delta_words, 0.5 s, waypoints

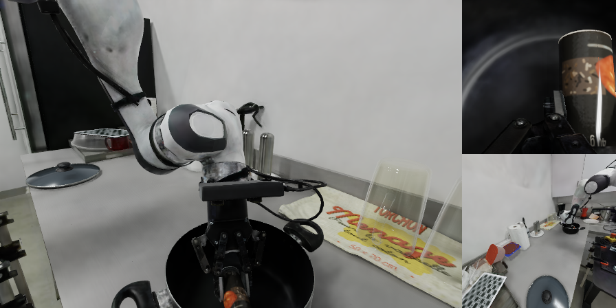R 15 336 297, 11 81 -58, -97 -3 -23, 40. Camera 391, 1 30 95, 100 -3 0

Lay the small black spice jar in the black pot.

R right 8 down 21 away 2 tipaway 1 tipright 1 close 40
